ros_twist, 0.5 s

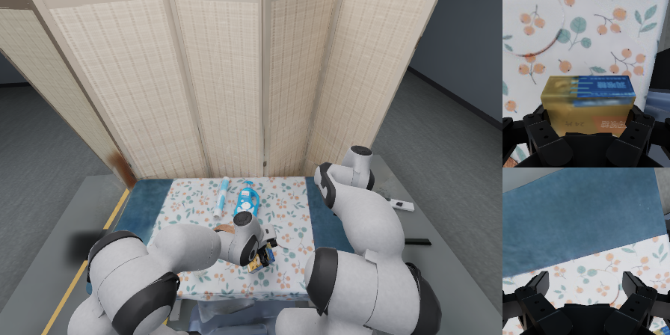R 456 -447 300, 0 0 -100, -93 38 0, 85. L 324 -117 129, 0 -25 -97, -98 -18 5, 76. Camera -87 -68 1110, 71 0 -71, -3 -100 -3

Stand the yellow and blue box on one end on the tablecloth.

right_twist: {linear: {x: 0.000, y: 0.000, z: 0.000}, angular: {x: 0.00, y: 0.00, z: 0.00}}
right_gripper: {position: 0.085}
left_twist: {linear: {x: 0.026, y: 0.023, z: 0.015}, angular: {x: -0.60, y: -0.09, z: -0.07}}
left_gripper: {position: 0.076}
